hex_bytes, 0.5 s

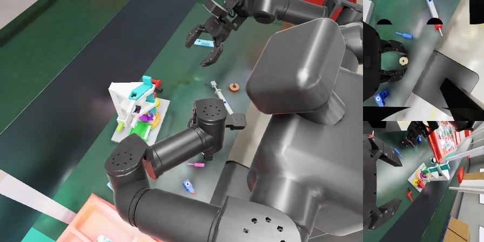R 38 696 702, -62 71 -32, -46 0 89, 107. L 95 872 404, -1 100 0, 4 0 -100, 51. Camera 886, 0 85 52, 100 0 0

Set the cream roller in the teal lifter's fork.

8008008008008008000087FA8018078007FF7F4FFF
